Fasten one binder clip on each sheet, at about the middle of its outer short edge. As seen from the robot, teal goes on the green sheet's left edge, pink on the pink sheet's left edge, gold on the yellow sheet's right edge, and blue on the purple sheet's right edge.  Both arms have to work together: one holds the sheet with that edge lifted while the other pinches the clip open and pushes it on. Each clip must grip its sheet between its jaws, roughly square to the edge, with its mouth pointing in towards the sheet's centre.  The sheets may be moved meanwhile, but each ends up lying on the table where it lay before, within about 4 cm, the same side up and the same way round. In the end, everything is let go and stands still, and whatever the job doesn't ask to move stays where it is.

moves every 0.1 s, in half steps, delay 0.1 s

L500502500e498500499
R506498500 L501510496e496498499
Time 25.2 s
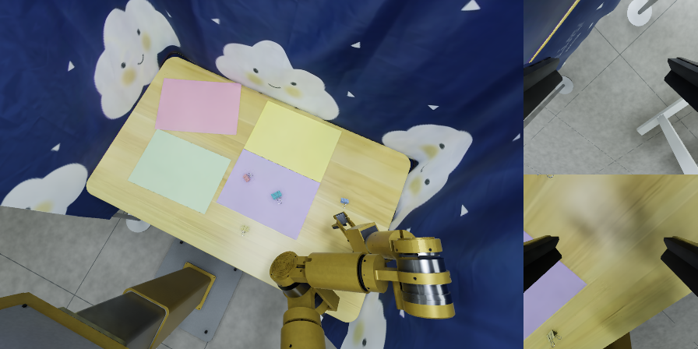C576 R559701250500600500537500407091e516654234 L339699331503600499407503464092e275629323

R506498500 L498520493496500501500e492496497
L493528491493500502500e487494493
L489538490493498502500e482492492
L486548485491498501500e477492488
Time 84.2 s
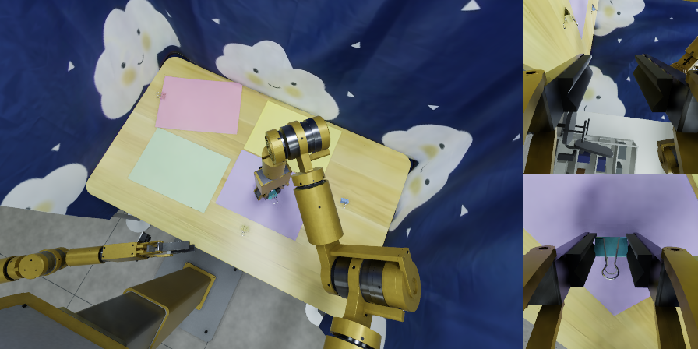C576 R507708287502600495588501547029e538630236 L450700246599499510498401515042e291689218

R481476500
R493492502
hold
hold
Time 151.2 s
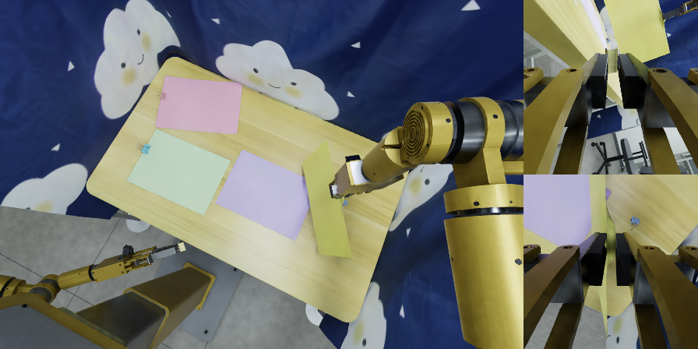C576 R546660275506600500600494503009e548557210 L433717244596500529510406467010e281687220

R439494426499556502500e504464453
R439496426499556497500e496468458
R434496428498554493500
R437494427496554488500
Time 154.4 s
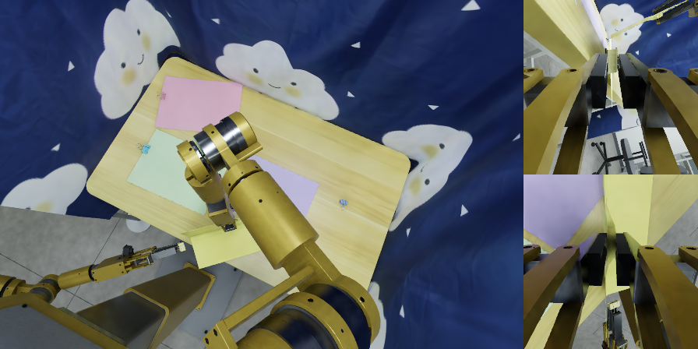C576 R479688263504599484527484405009e518574232 L433717244596500529510406467010e281687220

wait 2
L509500505498502499500
L518500510496504499500
L523498514
L527498514
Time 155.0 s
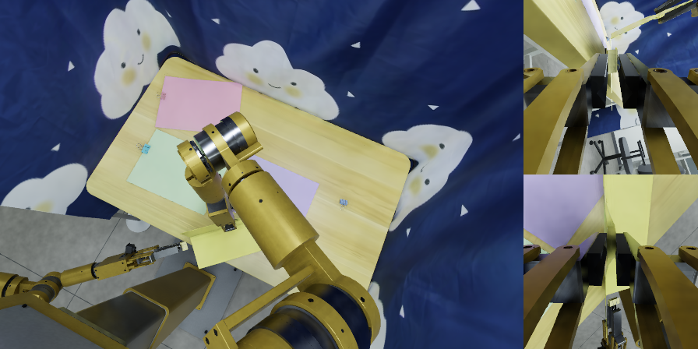C576 R479688263504599484527484405009e519574232 L436717245596500527509406468010e283688222

L528500512
L526500509
L521498507
L517498506
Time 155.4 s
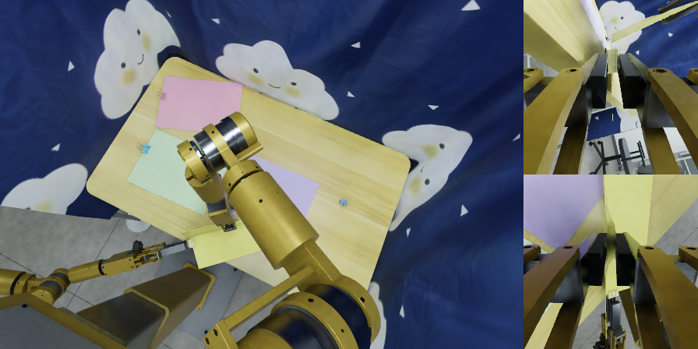C576 R479688263504599484527484405009e519574232 L441717247596500527509406468010e286690222

L509500505
L503500503
hold
hold
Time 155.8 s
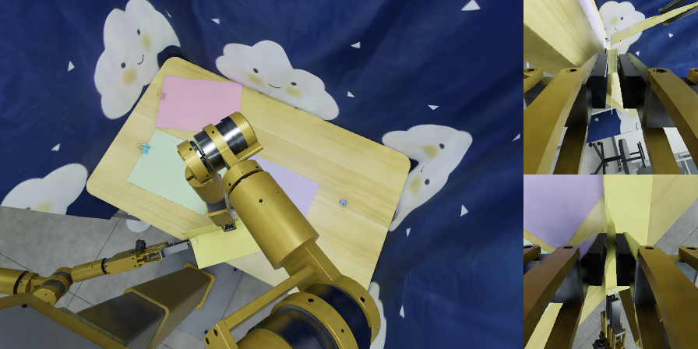C576 R479688263504599484527484405009e519574232 L442717247596500528509406468010e288690222

hold
L499504504
L497508508
L500506506
hold
L500498500498500499514
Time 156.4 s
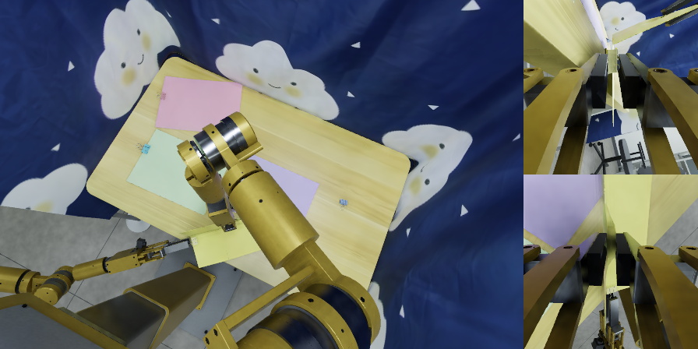C576 R479688263504599484527484405009e519574232 L443718248596500528509406468010e288691223

L499496497
L501496498
L501496498500500500495
L500494500
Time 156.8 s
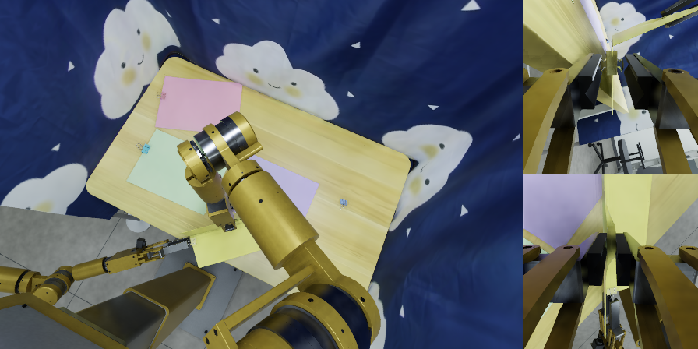C576 R479688263504599484527484405009e519574232 L443717248596500528509405469022e288691223

L500494500
L500498500500500500506
L501500498500500500507
L501500498500500500505
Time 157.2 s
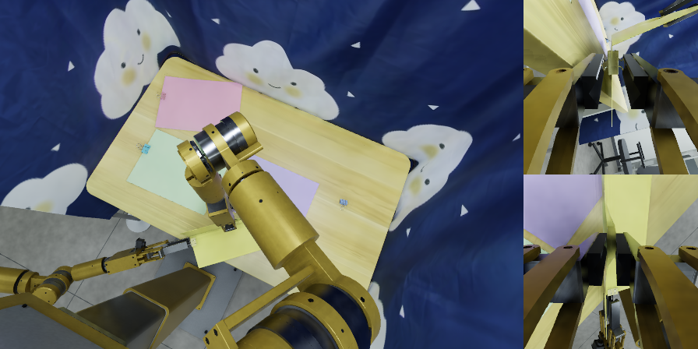C576 R479688263504599484527484405009e519574232 L442717248596500527509405469023e288690222

hold
hold
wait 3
L500500500500500500509
L500500500500500500509
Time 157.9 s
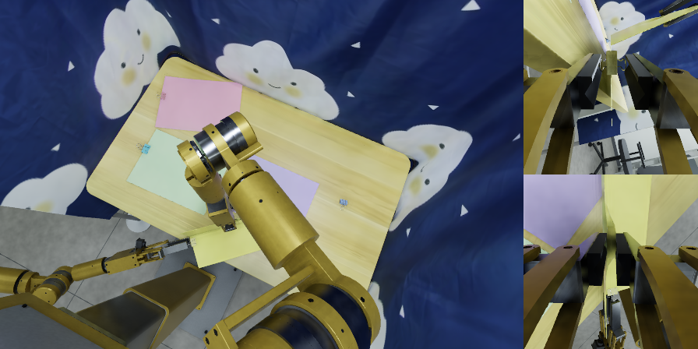C576 R479688263504599484527484405009e519574232 L443717248596500527509406468025e288690222

L500500500500500500507
hold
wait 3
L492500497
L482498496
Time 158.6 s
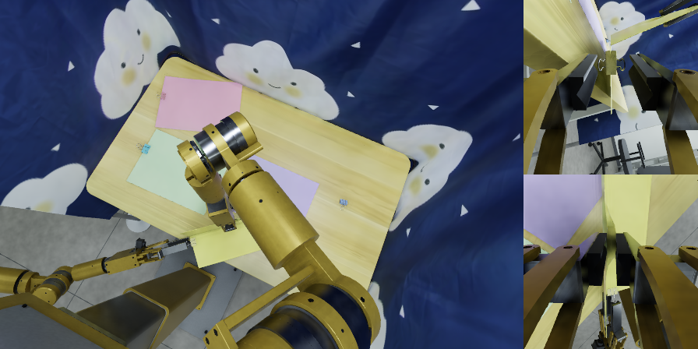C576 R479688263504599484527484405009e519574232 L442717248596500528509405469032e287690222

L471500492
L462502487
L469502487
L476502490e481488489
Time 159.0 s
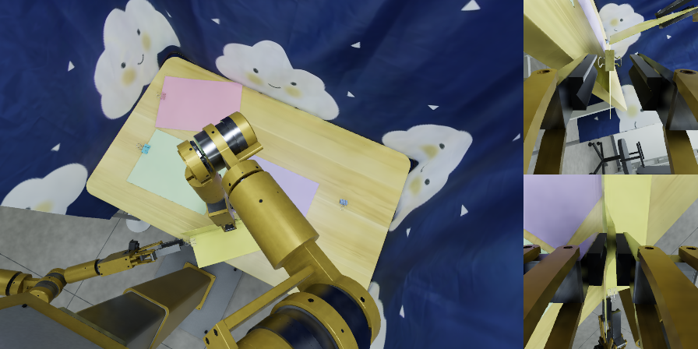C576 R479688263504599484527484405009e519574232 L437716247596500528509406468032e283689222

L487500495e489492490
L494502500
hold
hold
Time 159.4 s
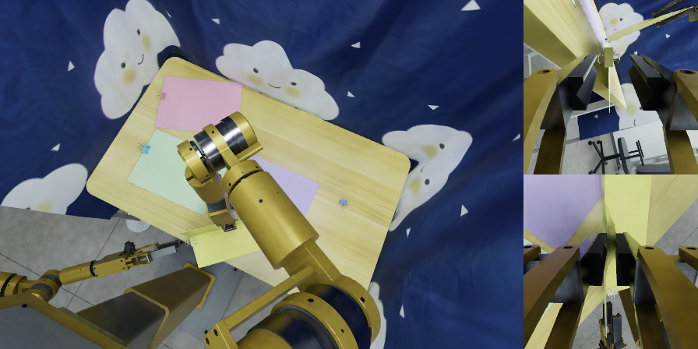C576 R479688263504599484527484405009e519574232 L435716246596500528509405468032e281687221

hold
R502490494
R504480489
R510460472496500499500
R513444458494500498500
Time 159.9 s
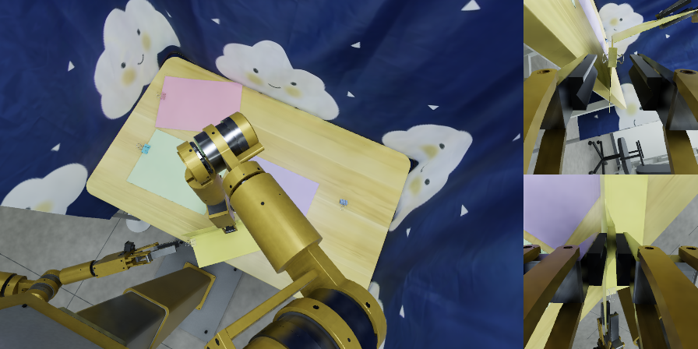C576 R480684260505598483527482405009e520571230 L435716246596500528509405468032e281687221

R517442445492500497500
R521444435491500497500
R522452438489500496500
R520460441489500496500e522486485
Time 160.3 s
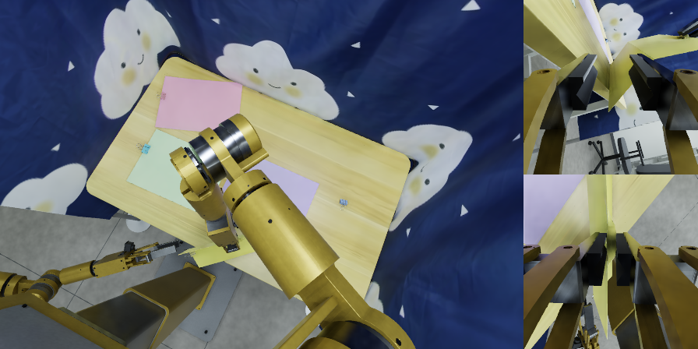C576 R484673247507597475527474407009e523565225 L435716246596500528509405468032e281687221

R515460457494498498500e522488486
R512456472497494501500
R514452496502488501500 Le502496488
R516452514508482503500 Le502496488
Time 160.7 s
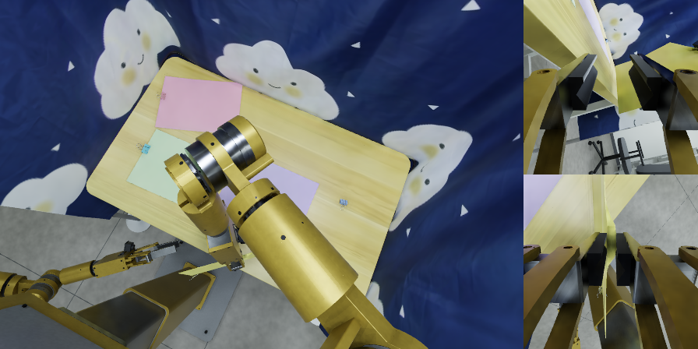C576 R488664240510596472531471410009e526561222 L434716246596499527509406468032e281687221

R520466528509472503500
R524478540509466505500
R528490552509458505500
R534498561510452508500
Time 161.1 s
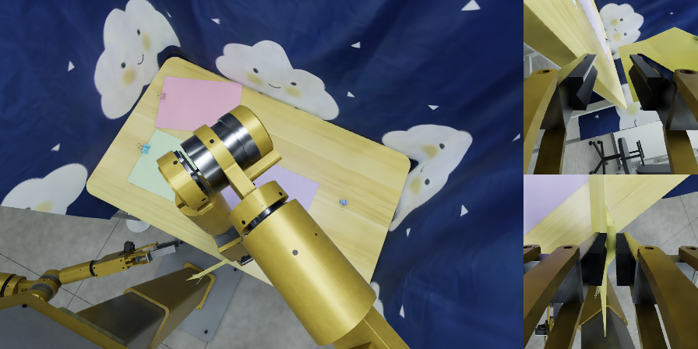C576 R492659246512597480551477417009e528559219 L434716246596500528509406468032e281687220

R536500568509446510500 L506496500494502498500
R539500571509444510500 L511490500490504499500
R540502573509444512500 L527472501478508497500e506500494
R540502573506444513500 L539458503467512493500
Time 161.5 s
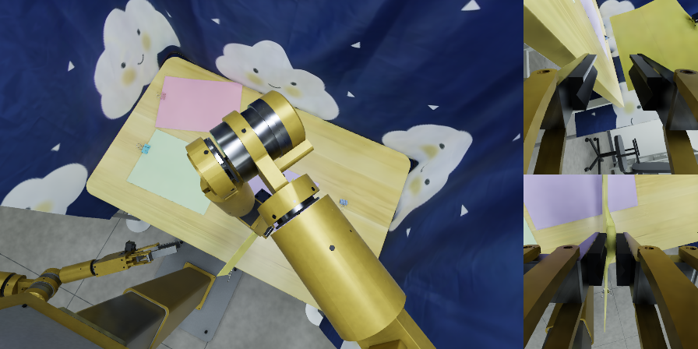C576 R501659263511599493586487450009e534561220 L437714245597501523507403477032e282687220

R540502573503444510500 L542454506468510493500
R538502573502444507500 L540456506470510494500
R536504574501444503500 L540454508467510493500
R537504576501444498500 L544452509465512492500
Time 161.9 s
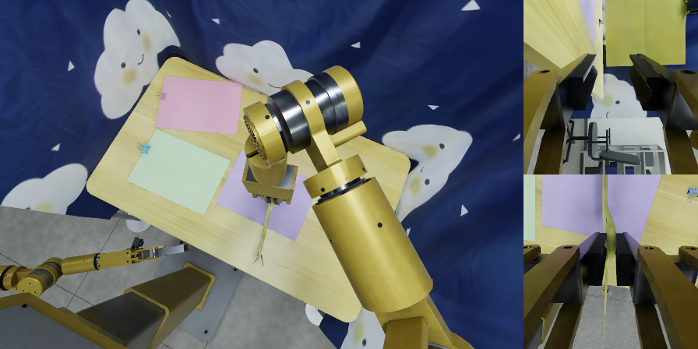C576 R510659279507600499599493493009e536567224 L446706244599502514501400502032e286688219

R533504575501442492500 L533464509477508494500
R531504574502442488500 L520476509489502496500
R530504572503442484500 L508490503494502498500
R532504573507444481500 L501496503
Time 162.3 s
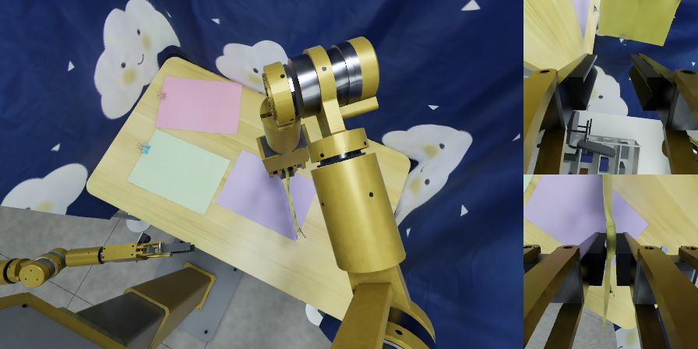C576 R516659293513599504594487532009e530572228 L450701245599500510499401514032e290690219

R531504574510444482500
R530504572512442485500
R531502562511448487500
R531502555512454489500
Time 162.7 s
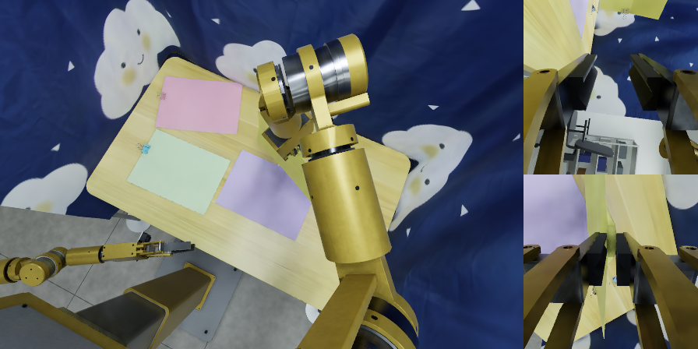C576 R523660309520596519570473566009e529573229 L451700246599500510498401515032e290690219

R525512545508460494500
R520520533505468498500
R513536517503478499500
R509546505497484501500
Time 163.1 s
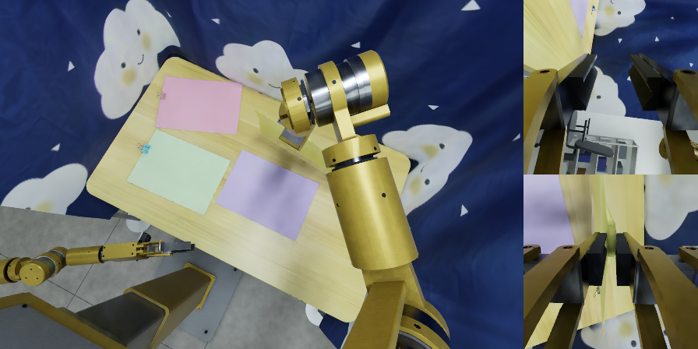C576 R527663319517594531546465582009e537574228 L450700246599500510498401515032e290690219

R497544480492490506500
R484540461487498508500
R472532440482500509500e502502501
R463530425478500509500
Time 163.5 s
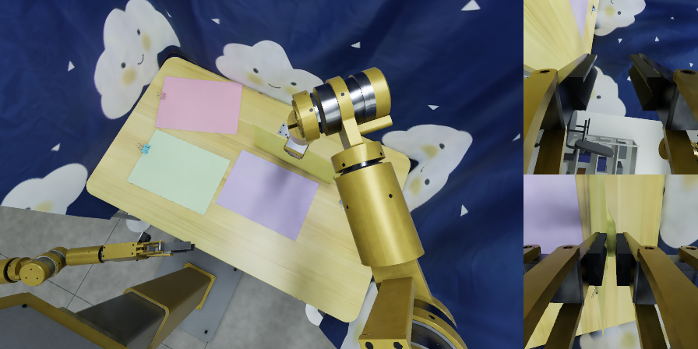C576 R524672311510597522544475586009e540577228 L450700246599500510498401515032e290690219

R464534422476500509500
R463540424477500511500
R464554426479500512500
R468562429479500512500
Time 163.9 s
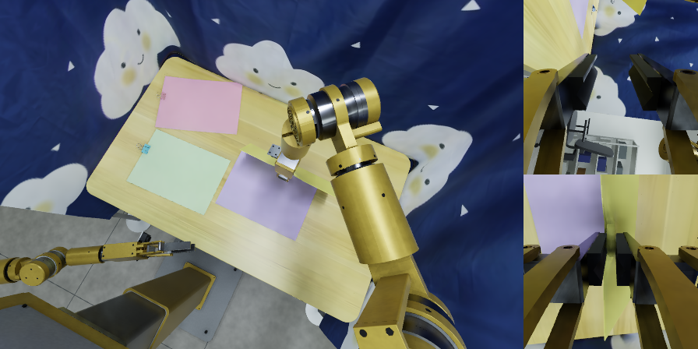C576 R517679297505600508545491589009e541579229 L450700246599500510498401515032e290690219

R472574440482500509500
R475580449487500506500
R477580450487500506500
R478576448485500505500
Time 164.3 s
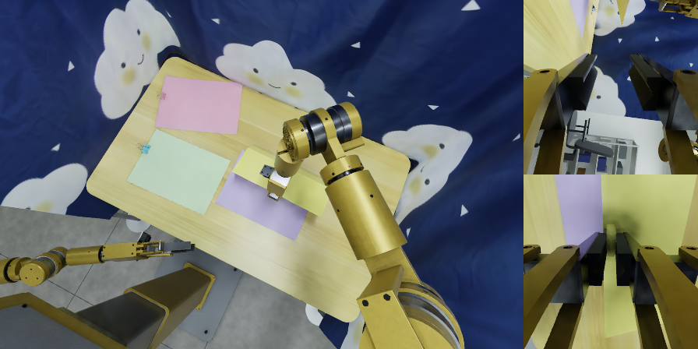C576 R511693285498600497545504589009e544586231 L450700246599500510498401515032e290690219

R476572443485500505500
R472568440485498507500
R477570450490500505500
R482576460492500504500
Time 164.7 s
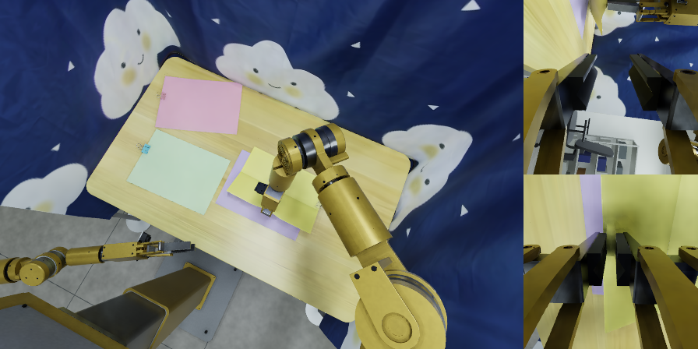C576 R505710273493599487545515588009e546594233 L450700246599500510498401515032e290690219

R496560486498498499500
R507546511503500497500e491514507
R515526535510500495500
R525512551513500492500
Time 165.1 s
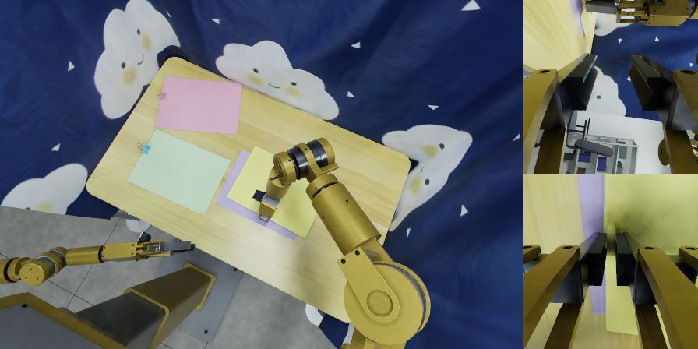C576 R505719273494599487544514589009e545598234 L450700246599500510498401515032e290690219

R526504558515500493500
R526502558515500493500
R526502558515500493500
R524502559515498493500
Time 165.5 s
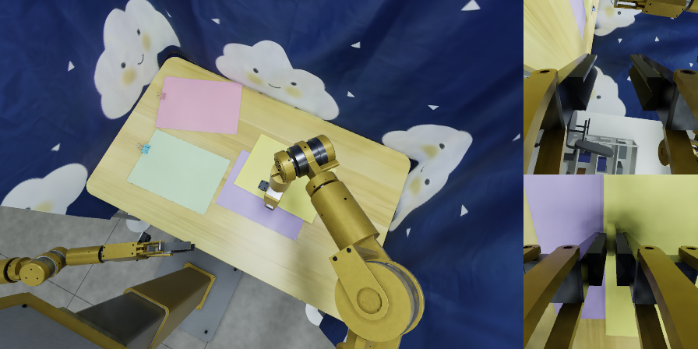C576 R511720285500600498544502590009e544598234 L450700246599500510498401515032e290690219

R513502534508498496500
R504502508
hold
hold
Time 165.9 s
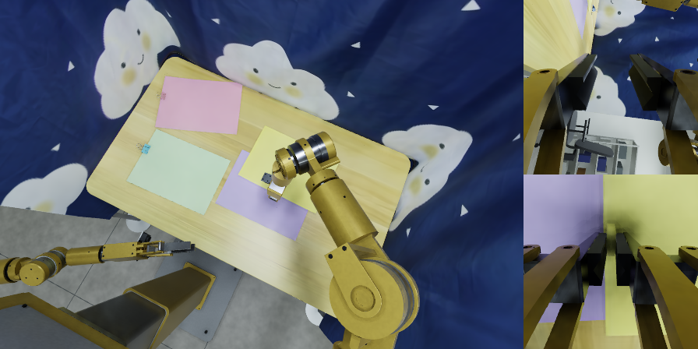C576 R514720291502600504544496590009e543598235 L450700246599500510498401515032e290690219

hold
R510500525508500496500
R521502550513500494500
R526502558515500493500
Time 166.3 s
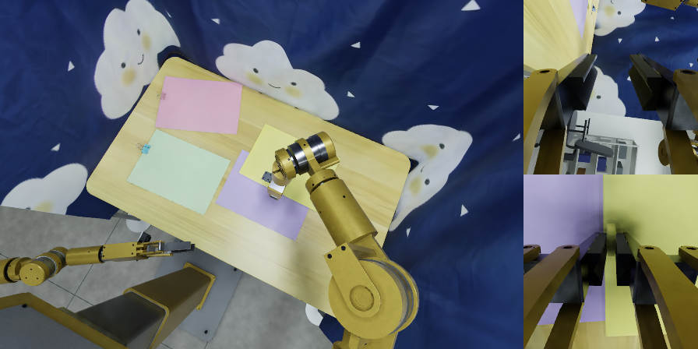C576 R515721294504600507544492590009e543598235 L450700246599500510498401515032e290690219

R526504558515500493500
R524504557513500492500
R523504557513500492500
R513504549513500494500
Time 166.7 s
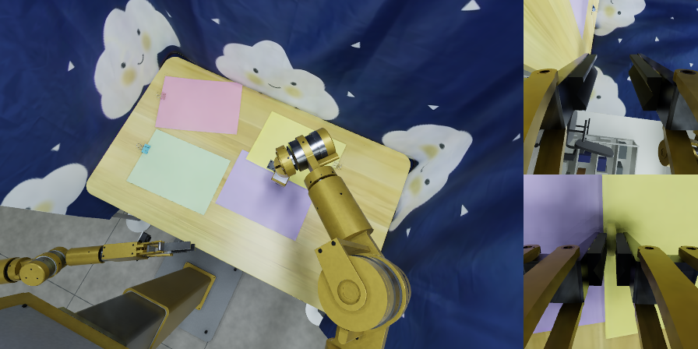C576 R521721309510598519543478588009e540600236 L450700246599500510498401515032e290690219

R503502539512498496500
R488502528508496496500
R479500518506496496500
R480500510
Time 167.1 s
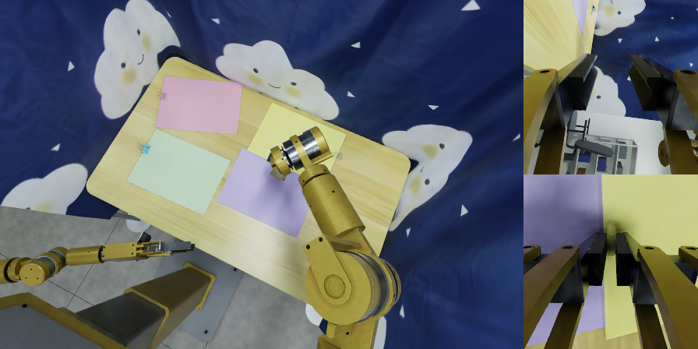C576 R520721315512596526541472587009e538601237 L450700246599500510498401515032e290690219

R488500504
R495500502
hold
hold
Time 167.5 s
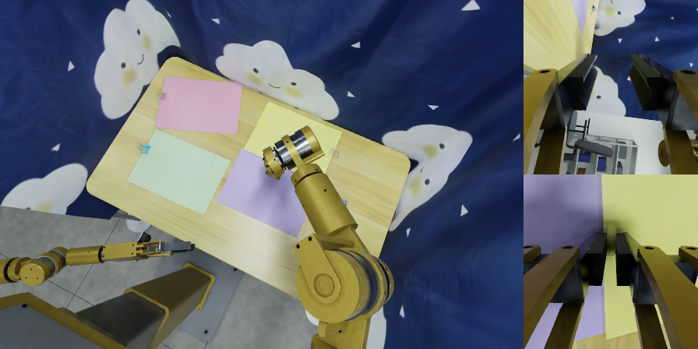C576 R518721316513596527540471587009e536601238 L450700246599500510498401515032e290690219

hold
hold
R500498500500500500516
R500496500500500500516
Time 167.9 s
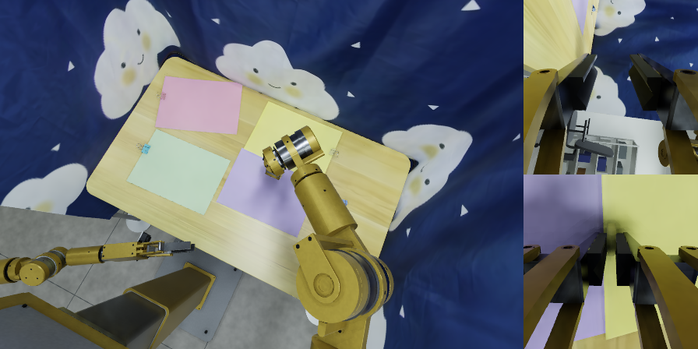C576 R518721316513596527540471587010e536601238 L450700246599500510498401515032e290690219

R500492500500500500512
R499490497
R499484497
R499478496
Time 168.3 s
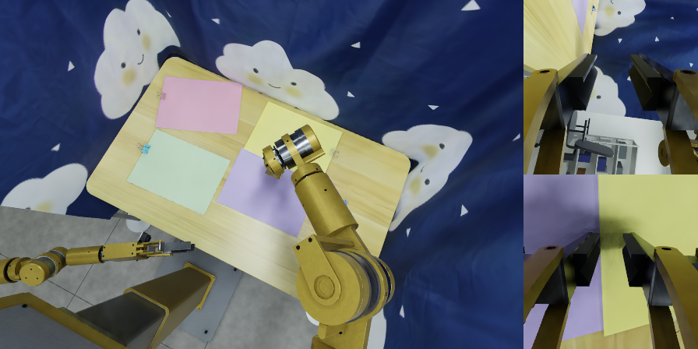C576 R518720316513595527540470587023e536600238 L450700246599500510498401515032e290690219

R501476498502500501519
R500478500502500501519
R507470498500504500512
R512458496499508502500
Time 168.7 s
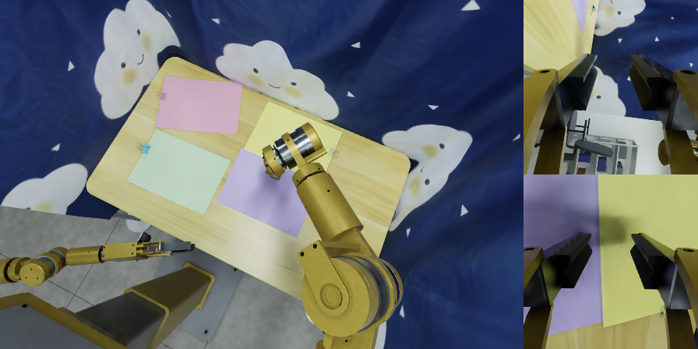C576 R518715315513595527540470586040e537596237 L450700246599500510498401515032e290690219

R528460486499518504500
R543466479497528503500
R575470463494548506500
R597470447492566510500
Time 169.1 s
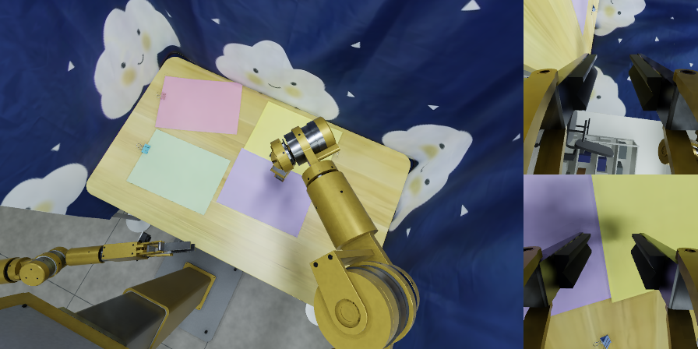C576 R524708310514597522556474579041e540592234 L450700246599500510498401515032e290690219

R612478442492574510500
R614488440492574510500
R602504445492566510500
R591516451493558508500
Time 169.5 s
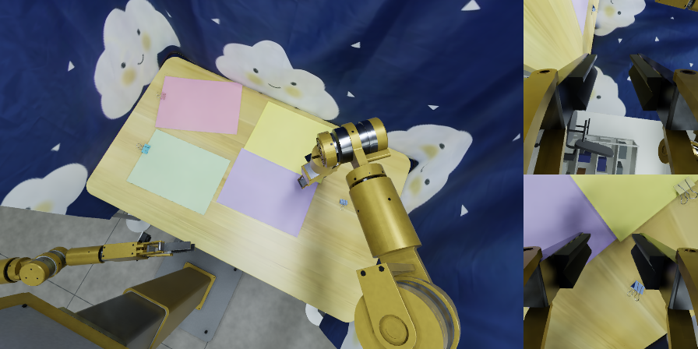C576 R548705297515599507592484536041e551591229 L450700246599500510498401515032e290690219

R592526448493560508500
R598532443492566510500
R577526455493550508500
R553520470494534504500
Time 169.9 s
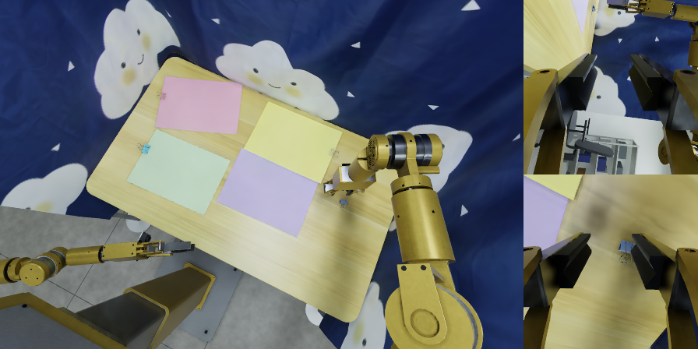C576 R564710288510599497599490499041e558595227 L450700246599500510498401515032e290690219

R524510485497516501500
R508504496
hold
hold
